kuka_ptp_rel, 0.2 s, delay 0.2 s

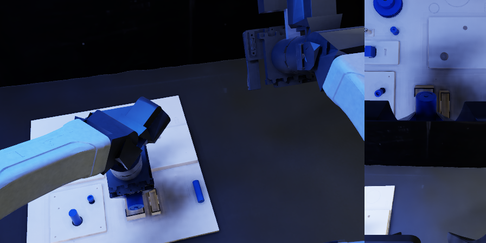R joints 0 72 71 -41 -1 -1, 337 -247 228, 74 2 -68, 2 -100 0, 74. L joints -45 92 62 -44 -17 -46, 229 43 68, 39 2 -92, 5 -100 0, 29. Camera -122 5 725, 61 -11 -78, -18 -98 0

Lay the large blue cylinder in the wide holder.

L: PTP_REL {A1 0.90, A2 0.46, A3 -0.35, A4 0.18, A5 1.52, A6 0.48}
L: GRIP(0.0)
